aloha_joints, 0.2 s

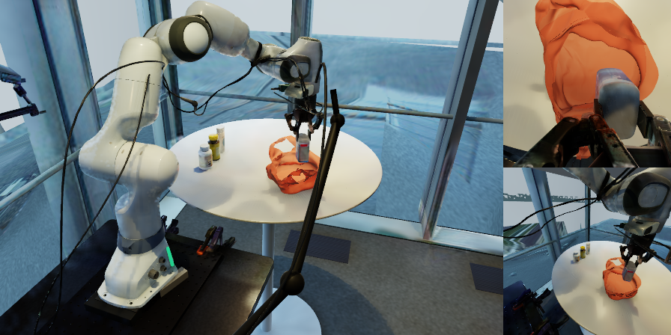R joints 2 28 -33 -97 17 119 116, 588 -296 191, 0 -1 -100, 46 -89 1, 39. Camera -706 -585 782, 82 31 -48, 35 -94 -1
[0.027, 0.486, -0.577, -1.701, 0.297, 2.077, 2.028, 0.45]

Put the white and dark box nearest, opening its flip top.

[0.034, 0.462, -0.580, -1.700, 0.280, 2.055, 2.018, 0.01]
